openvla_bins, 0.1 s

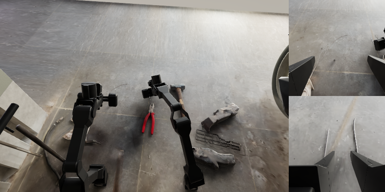R 65 -34 1187, -17 -2 98, 96 -24 16, 25. L -221 -3 838, 2 -29 96, 100 4 -1, 85. Camera 973, 0 -57 -82

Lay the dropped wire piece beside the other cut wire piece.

121 133 127 130 133 134 65 128 128 128 128 128 128 253
